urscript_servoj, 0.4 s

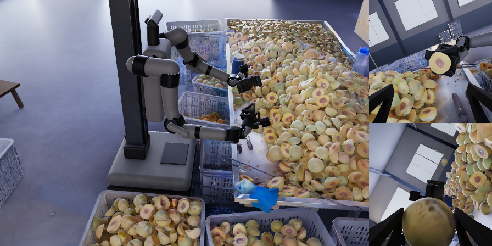R joints 1 9 14 -98 54 68 -60, 548 -84 599, 36 88 32, 47 13 -87, 61. L joints -16 36 -23 -79 46 -40 -77, 535 98 620, 8 -98 17, -93 -14 -35, 89. Torso joints 255. Base. Camera 349 -1500 1461, -9 82 -56, 99 11 0
servoj([0.0117, 0.1486, 0.2494, -1.7056, 0.9489, 1.1940, -1.0553]) # right
rq_move(83) # right
servoj([-0.2868, 0.6344, -0.4042, -1.3723, 0.7979, -0.7054, -1.3366]) # left
rq_move(3) # left
set_torso([0.255])
set_base([0.000, 0.000, 0.0000])

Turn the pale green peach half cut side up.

servoj([0.0189, 0.0513, 0.2083, -1.6571, 1.0022, 1.1972, -1.0982]) # right
rq_move(92) # right
servoj([-0.2866, 0.6081, -0.4199, -1.3890, 0.7653, -0.7198, -1.2974]) # left
rq_move(1) # left
